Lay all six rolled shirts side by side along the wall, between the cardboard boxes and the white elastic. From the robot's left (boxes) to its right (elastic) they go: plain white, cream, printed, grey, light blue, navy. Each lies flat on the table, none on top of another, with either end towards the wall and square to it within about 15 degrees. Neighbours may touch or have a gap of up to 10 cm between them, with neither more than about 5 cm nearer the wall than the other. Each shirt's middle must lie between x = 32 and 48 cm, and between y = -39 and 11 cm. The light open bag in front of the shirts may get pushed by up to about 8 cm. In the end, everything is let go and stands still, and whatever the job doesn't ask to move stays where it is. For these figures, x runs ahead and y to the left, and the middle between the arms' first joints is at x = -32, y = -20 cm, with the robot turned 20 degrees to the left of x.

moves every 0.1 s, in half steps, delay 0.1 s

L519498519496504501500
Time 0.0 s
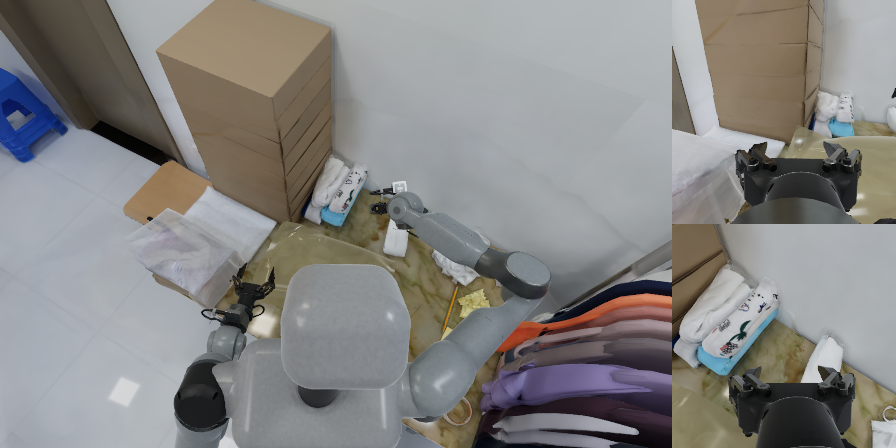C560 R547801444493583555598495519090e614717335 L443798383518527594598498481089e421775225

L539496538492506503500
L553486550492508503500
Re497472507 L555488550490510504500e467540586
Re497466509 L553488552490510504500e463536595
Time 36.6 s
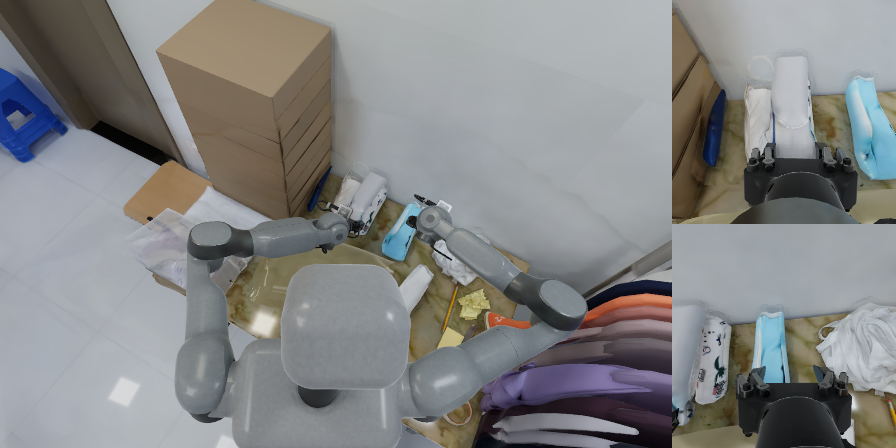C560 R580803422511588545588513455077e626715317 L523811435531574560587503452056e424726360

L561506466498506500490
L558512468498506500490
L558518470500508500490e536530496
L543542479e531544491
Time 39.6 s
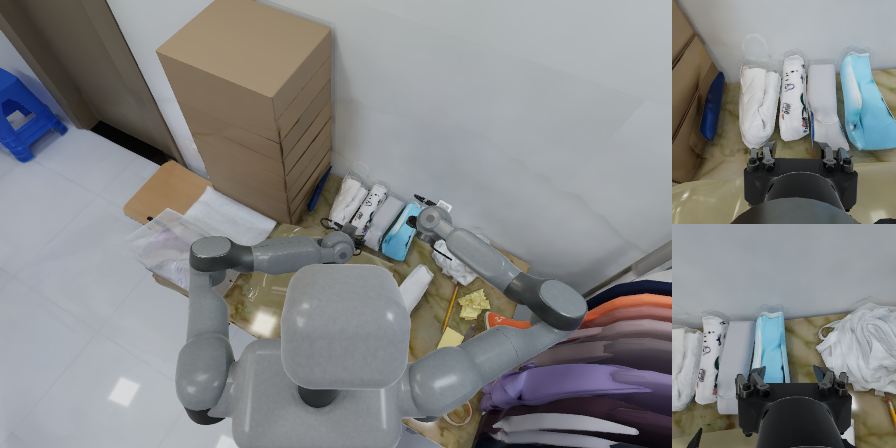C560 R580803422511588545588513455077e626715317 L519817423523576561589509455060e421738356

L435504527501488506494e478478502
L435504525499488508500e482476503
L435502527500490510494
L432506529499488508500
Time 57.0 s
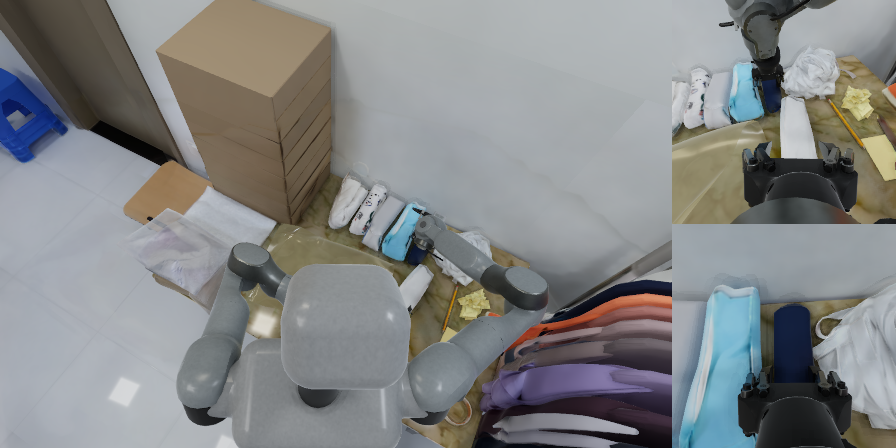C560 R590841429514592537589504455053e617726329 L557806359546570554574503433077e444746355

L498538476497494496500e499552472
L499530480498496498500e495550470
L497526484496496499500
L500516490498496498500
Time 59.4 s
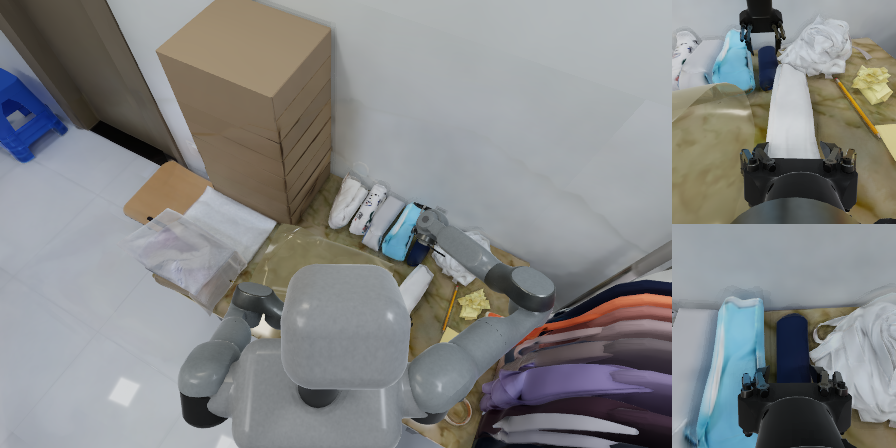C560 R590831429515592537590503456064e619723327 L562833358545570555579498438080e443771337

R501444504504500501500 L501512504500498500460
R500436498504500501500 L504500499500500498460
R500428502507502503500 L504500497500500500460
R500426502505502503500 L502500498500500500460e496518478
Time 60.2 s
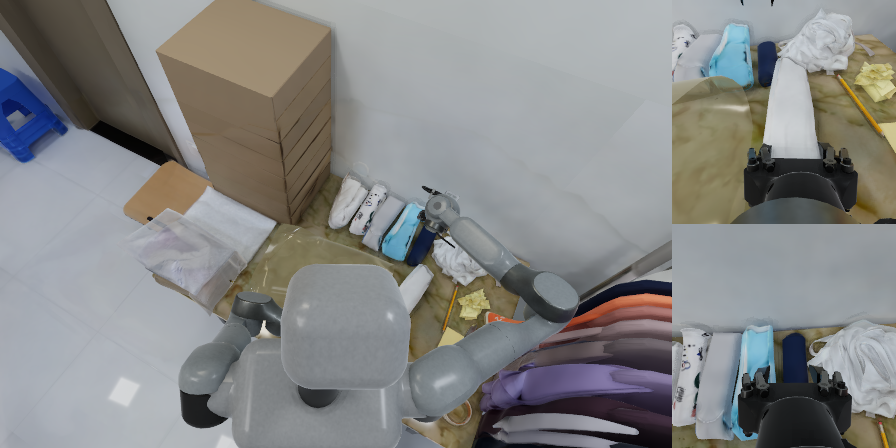C560 R590805429514590541589507454064e624715321 L562836359545570555579497439065e443775332

R500426502505500503500 Le497516480
R500434502 L501474508e497512484
R500442500504502501500 L504450513
R500464502 L507426515502504498490
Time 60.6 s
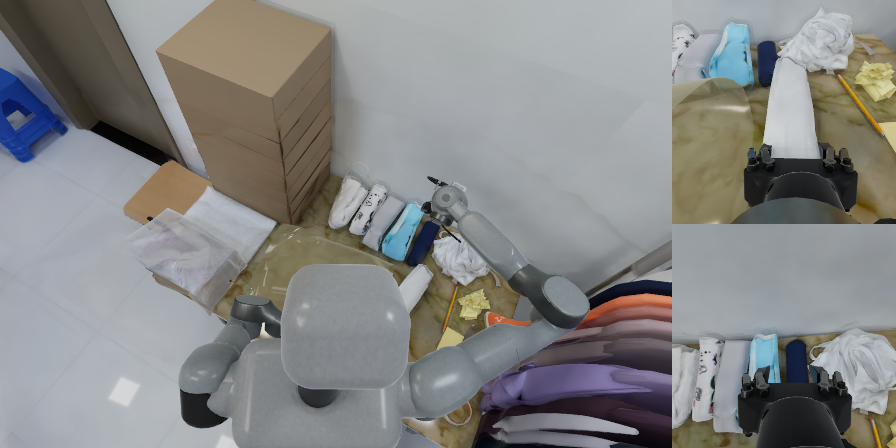C560 R590792429513589543588510454064e626712318 L562834359544571555579498439065e442776331

R500486500 L508418511502508498490
L505428507499508496490
L504428510499508496490
L501424508500510498490e492462540
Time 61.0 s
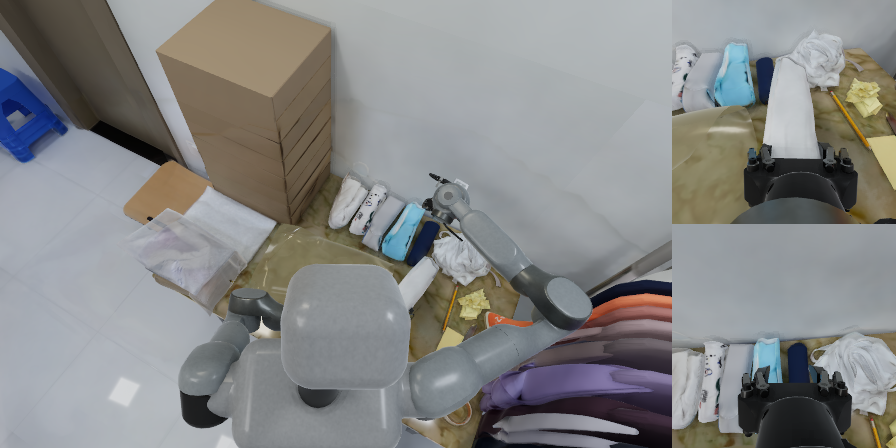C560 R590788430512589545588511454064e626711317 L562820361548571552576496435065e441772335

L506416509502510498490e496450549
L506420511504508497490
L503432508502508498490
L503442506501508496490e494450539
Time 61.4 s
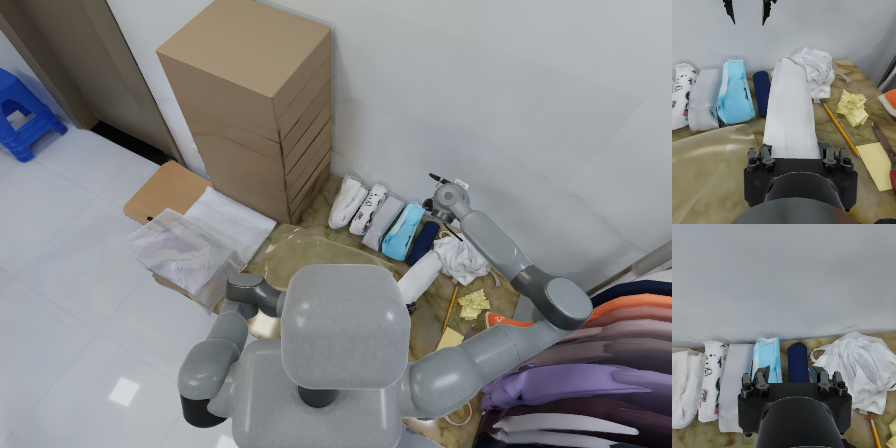C560 R590788430512589545588511454064e626711317 L563808362551571549572496431065e440766342

L501452508502506498490e495442545
L502462510
L503470504502504498490
L504472501e499454529
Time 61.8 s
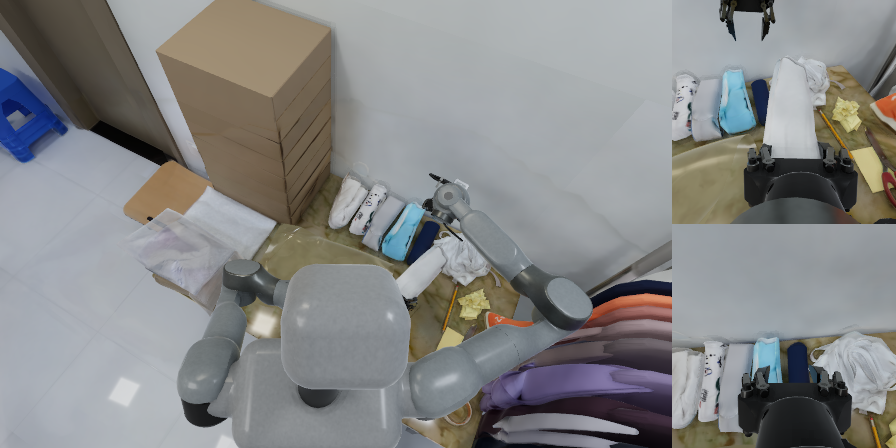C560 R590788430512589545588511454064e626711317 L563799363553571546569495428065e439756349

L503474504e500444535
L501476508
L504480499502504500490
L504482499e501468516
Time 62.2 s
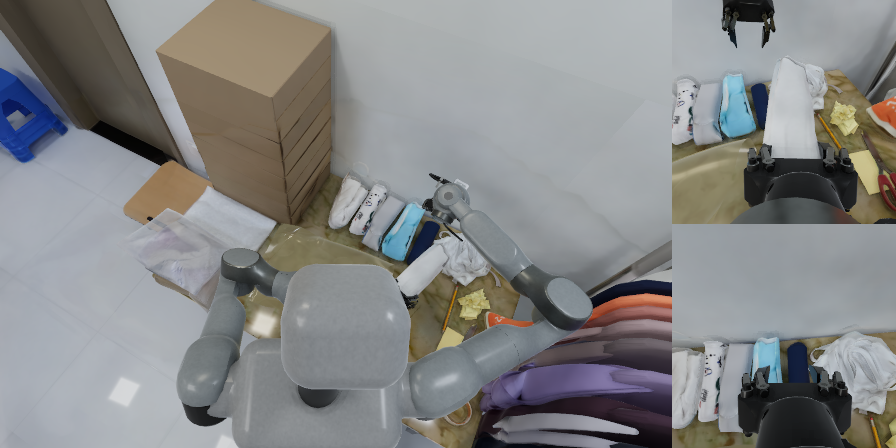C560 R590788430512589545588511454064e626711317 L563795363554570546569494428065e439749354

L505480503e501462520
L505486503
L504494499
L504496497
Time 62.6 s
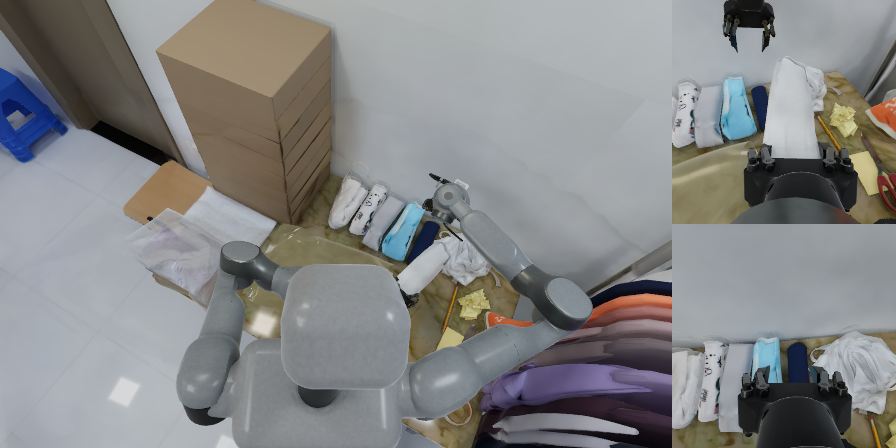C560 R590788430512589545588511454064e626711317 L563793363554570546568494427065e440744356

L504494497
L504496499
L504496499
hold
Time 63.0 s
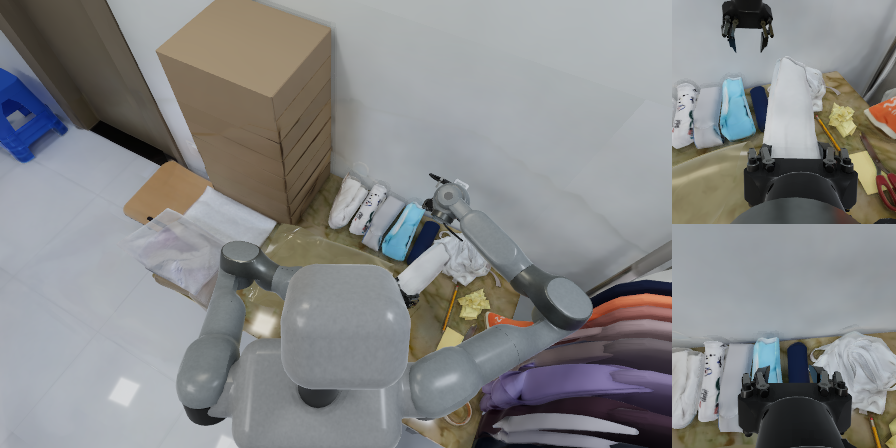C560 R590788430512589545588511454064e626711317 L563793363555570546568494427065e439744356

hold
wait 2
L479500518
L457500533500498502490
L439500546502494502490
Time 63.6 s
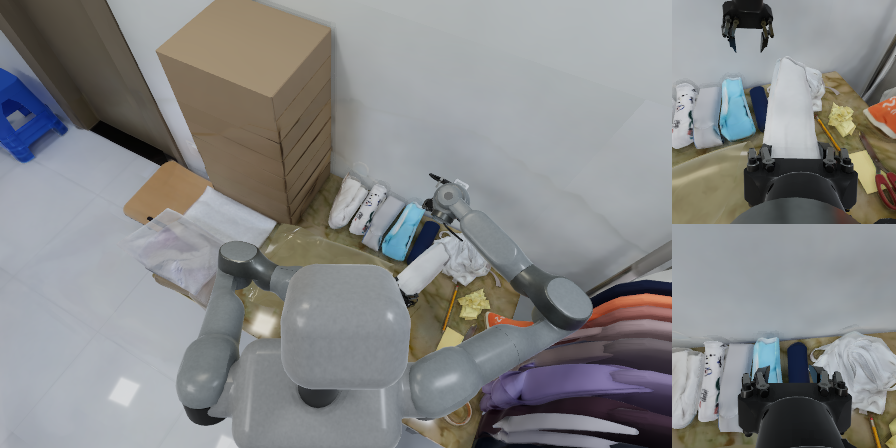C560 R590788430512589545588511454064e626711317 L561793365555570545568494427064e437743356

L442496542
L444498540500496502490e442468503
L444496544502494502490e446464503
L442498544
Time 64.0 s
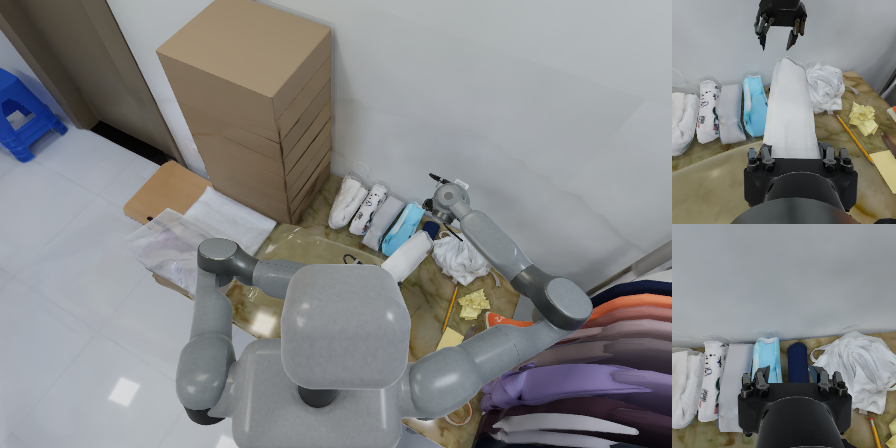C560 R590788430512589545588511454064e626711317 L549793374553570548570495429064e425740356

L442504542502496502490
L444502544502494502490
L448502543500494502490
L447504549500494502490e457466495
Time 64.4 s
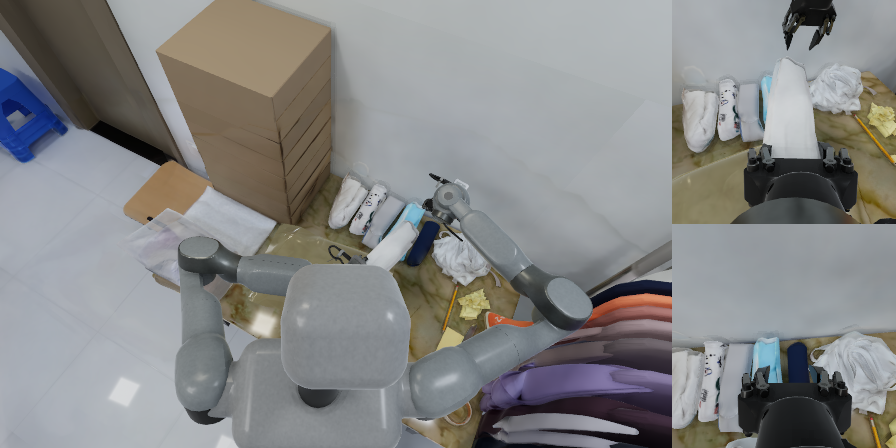C560 R590788430512589545588511454064e626711317 L538793382551570550573497431064e415735355

L450502553502494502490e461462496
L449506559503494504490
L451510561501494504490
L453510560500492502490
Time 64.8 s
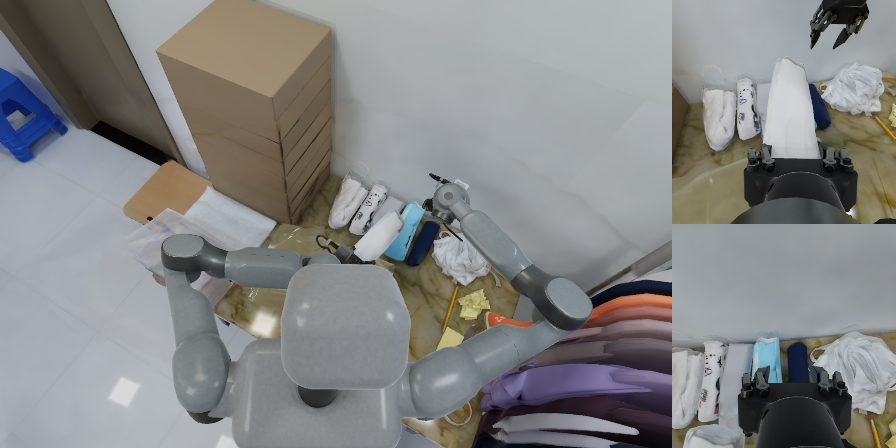C560 R590788430512589545588511454064e626711317 L529794392548570552575498434064e407730354

L456510564502492502490
L458510566502492502490e484474499
L460510565503492504490e488470502
L458510566503492504490
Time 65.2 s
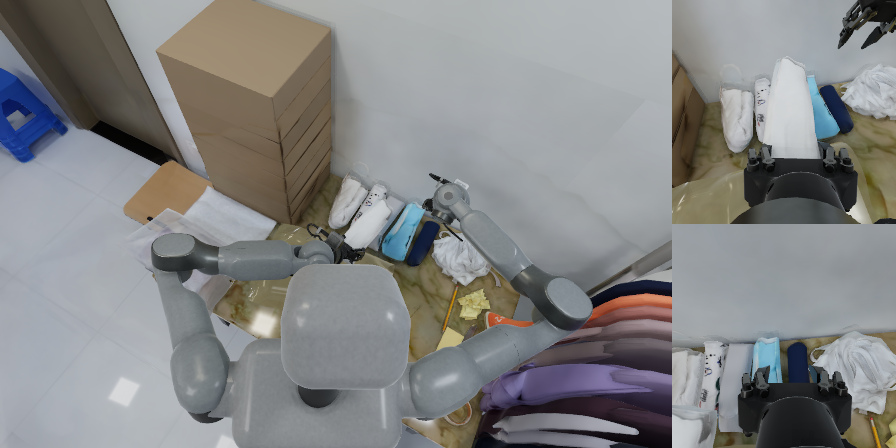C560 R590788430512589545588511454064e626711317 L522795404545570555578499437064e403727352

L458512568500492502490
L458512566500492502490
L458510568503492504490
L460512567503492504490e499476504
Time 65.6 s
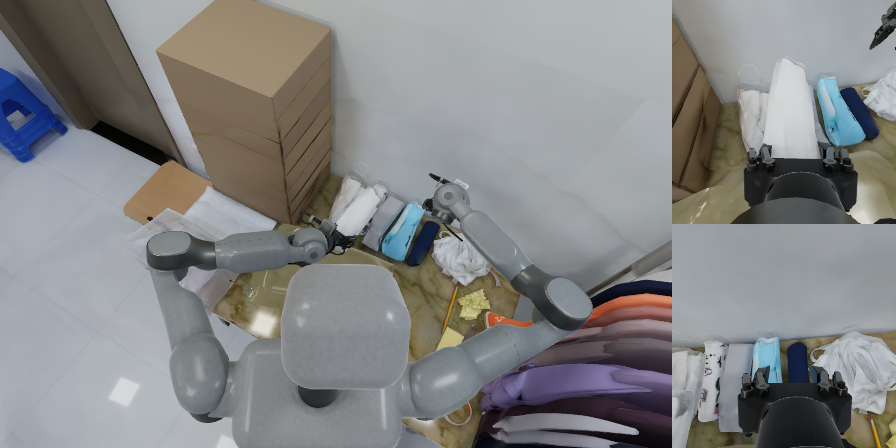C560 R590788430512589545588511454064e626711317 L515797416542570558580501441064e401724352

L460512567500492502490e501474506
L460510567500492502490
L460510567503492504490
L462512565503492504490
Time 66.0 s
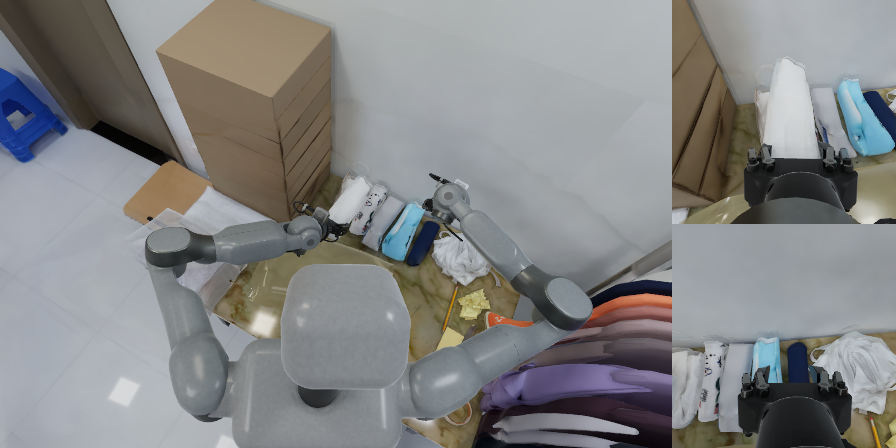C560 R590788430512589545588511454064e626711317 L509799427539570560583502444064e401721353

L464514567500494502490
L463516569500494502490
L463514569503492504490
L466516566503492504490e522490513
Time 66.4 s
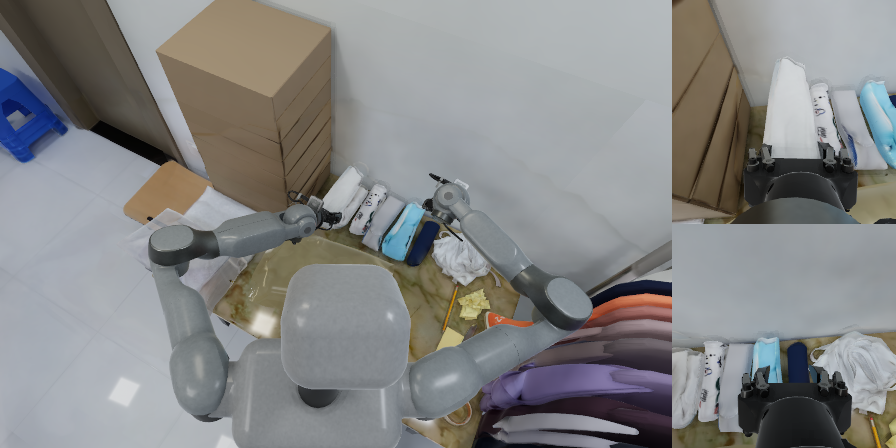C560 R590788430512589545588511454064e626711317 L501802441535570562585504448064e404721354

L472522565500494502490e527492514
L471524570500492502490
L469524572502492502490
L474534563502492502490
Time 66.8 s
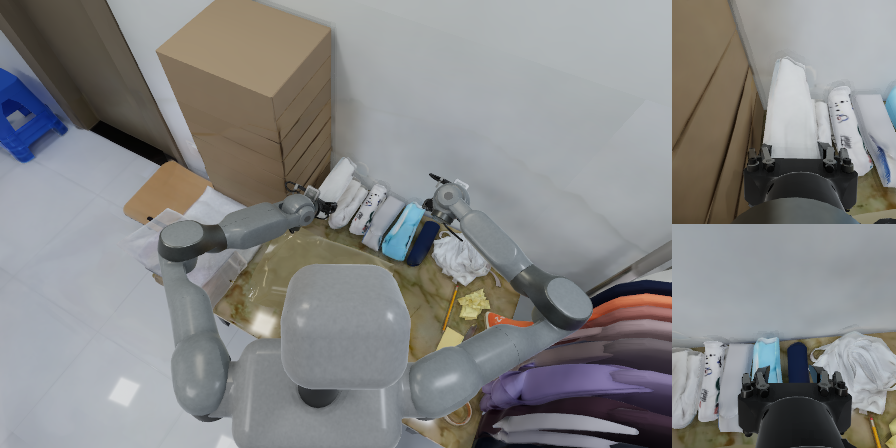C560 R590788430512589545588511454064e626711317 L497805454532570564587505451064e409721356

L473546557500492502490
L482558539
L484566527
L488574512
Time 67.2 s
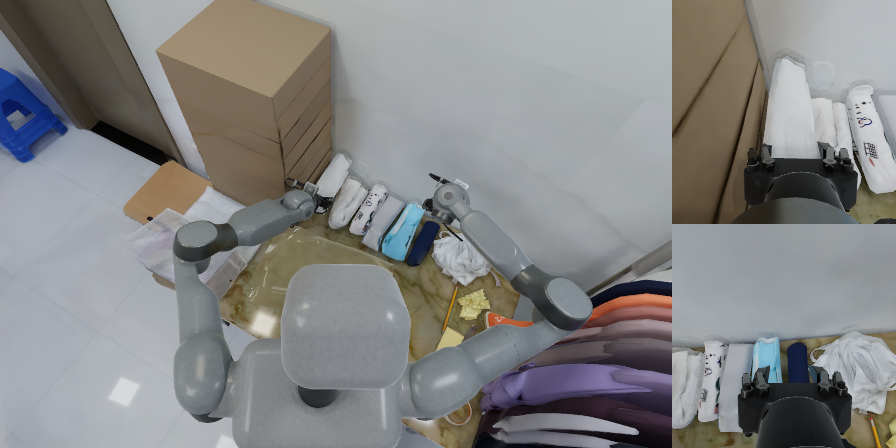C560 R590788430512589545588511454064e626711317 L495815463530570565588506453064e416726358

L489574506
L490564504
L492558503
L494548503
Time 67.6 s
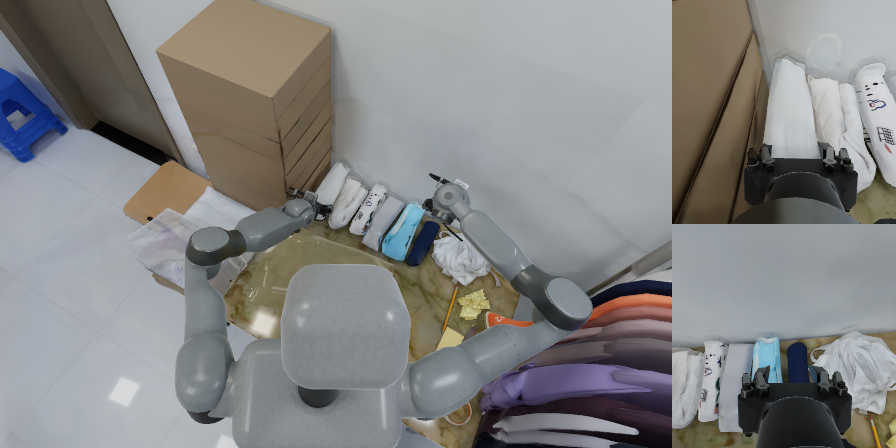C560 R590788430512589545588511454064e626711317 L494828463530570565588506454064e420733358

L494544501e515538490
L492526501500500502514e505528491
L494510503500498500511
L496502501500498500509
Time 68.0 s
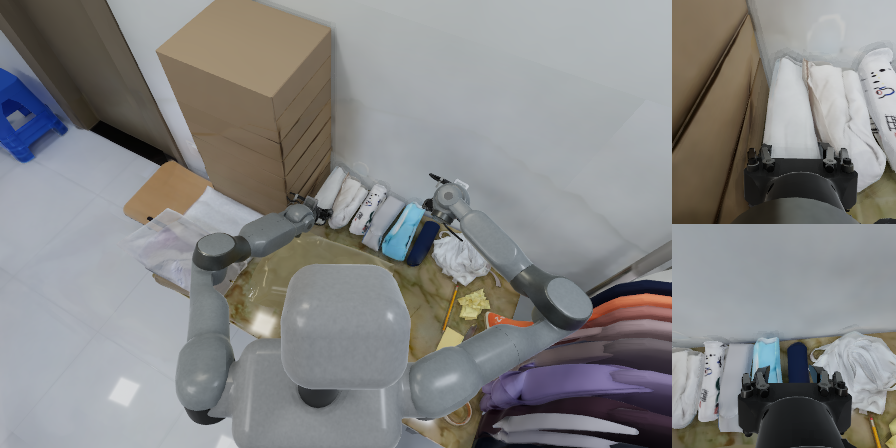C560 R590788430512589545588511454064e626711317 L494835464529570565588506454068e423738356

hold
hold
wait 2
L494478489
L488452478
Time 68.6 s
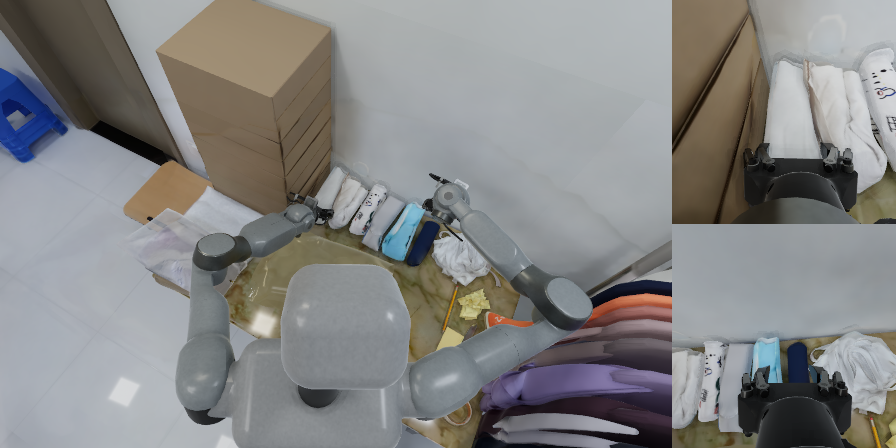C560 R590788430512589545588511454064e626711317 L493834463529570565589506454074e422738356

L494430473
L501422467
L505418455
L506410448
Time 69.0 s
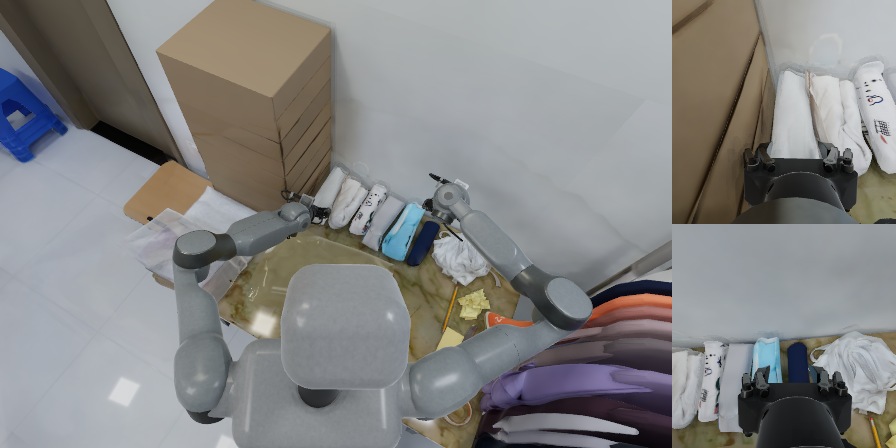C560 R590788430512589545588511454064e626711317 L490824459528570565589507455074e413732355

L507406446
L509406446
L507426456
L509444468
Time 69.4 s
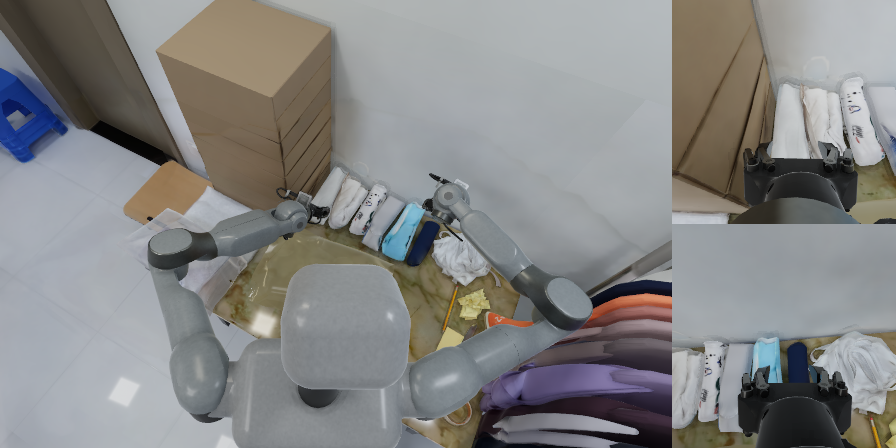C560 R590788430512589545588511454064e626711317 L489805448528570565589507455074e401724352

L505472483
L503488493
hold
hold
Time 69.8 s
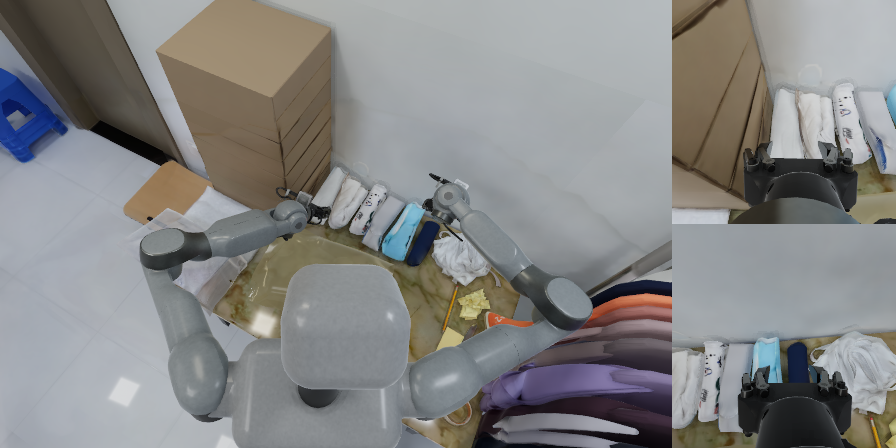C560 R590788430512589545588511454064e626711317 L490800445529570565589506454074e398722351

hold
hold
hold
hold
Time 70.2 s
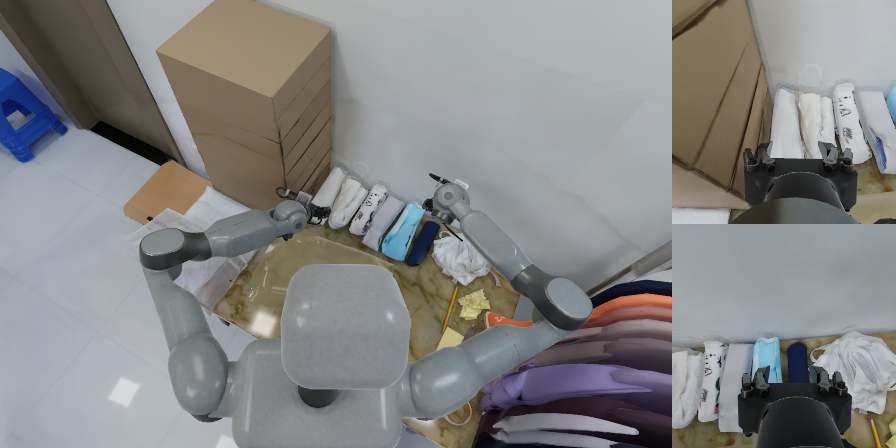C560 R590788430512589545588511454064e626711317 L490800445529570565589506454074e398722351

hold
hold
hold
hold
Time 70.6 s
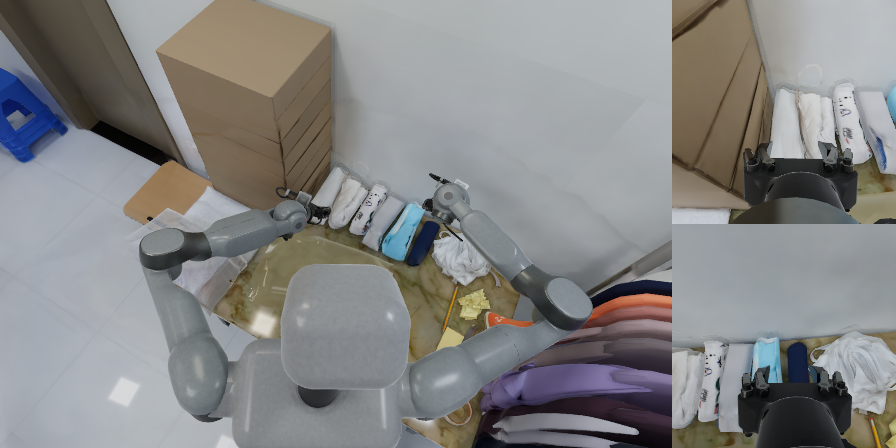C560 R590788430512589545588511454064e626711317 L490800445529570565589506454074e398722351

hold
hold
hold
hold
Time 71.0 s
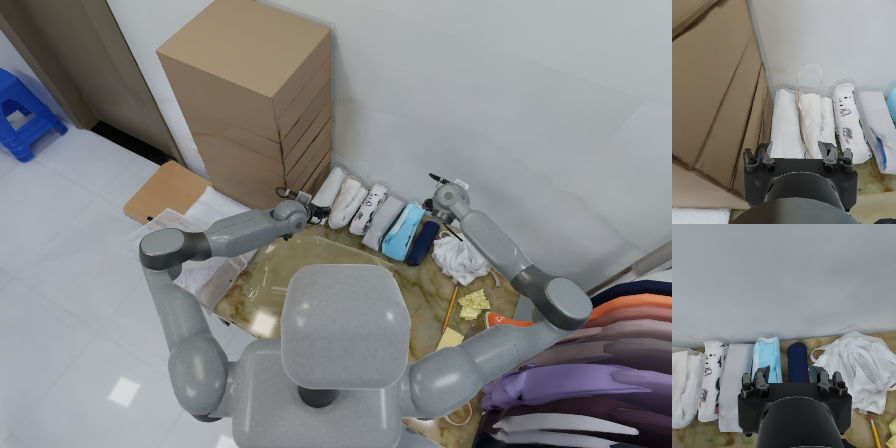C560 R590788430512589545588511454064e626711317 L490800445529570565589506454074e398722351

done
